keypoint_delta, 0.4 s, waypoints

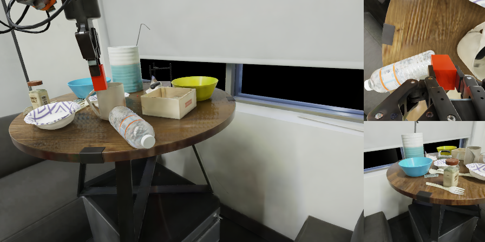R -214 76 548, 4 100 1, -20 -1 98, 29. Camera 238, -2 37 93, 100 5 0

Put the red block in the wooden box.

R620494640475500526505500468
